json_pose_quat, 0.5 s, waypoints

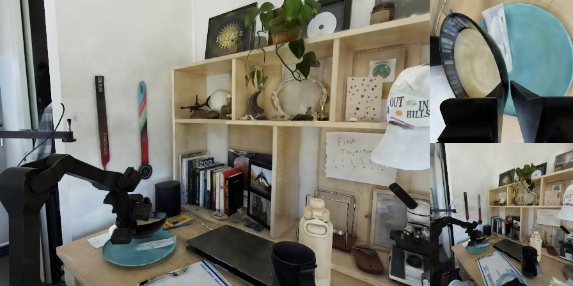R 329 232 102, 38 32 -87, -56 -67 -49, 6. Camera 17 -568 507, 65 75 -11, 76 -65 0
{"arm": {"position": [0.329, 0.232, 0.102], "rotation": [0.222, -0.905, 0.341, -0.126], "gripper": 0.006}}

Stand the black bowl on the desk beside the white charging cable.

{"arm": {"position": [0.493, 0.222, 0.090], "rotation": [0.232, -0.856, 0.443, -0.132], "gripper": 0.000}}
